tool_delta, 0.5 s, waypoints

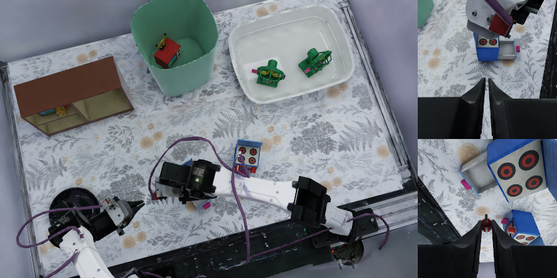R -3 1276 157, -8 100 0, -11 -1 99, 14. L -185 1225 110, 79 29 55, 57 0 -82, 4. Camera 1387, 0 97 23, 100 0 0

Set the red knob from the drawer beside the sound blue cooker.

R491549459499506576486 L500500500500500500499
